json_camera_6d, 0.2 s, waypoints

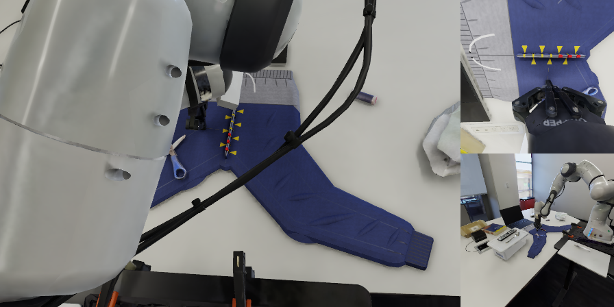R -68 -65 1017, 7 51 86, -15 85 -50, 1. Camera 850, -13 -52 -85
{"arm": {"position": [-0.068, -0.065, 1.017], "rotation": [0.987, 0.092, -0.132, -0.146, 0.853, -0.500], "gripper": 0.001}}

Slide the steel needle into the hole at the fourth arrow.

{"arm": {"position": [-0.063, -0.063, 1.015], "rotation": [0.987, 0.087, -0.134, -0.143, 0.853, -0.501], "gripper": 0.000}}
